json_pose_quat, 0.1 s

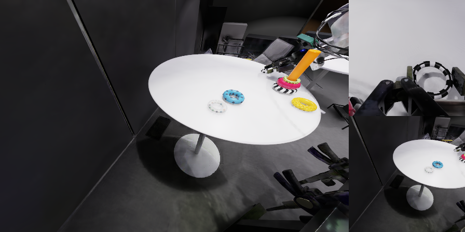R 711 -316 46, 54 61 -58, 75 -67 -1, 58. Camera 351 492 328, 62 -30 -73, -43 -90 1
{"arm": {"position": [0.711, -0.316, 0.046], "rotation": [0.192, -0.812, -0.361, -0.416], "gripper": 0.058}}

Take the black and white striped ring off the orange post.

{"arm": {"position": [0.717, -0.318, 0.024], "rotation": [0.185, -0.813, -0.357, -0.422], "gripper": 0.045}}
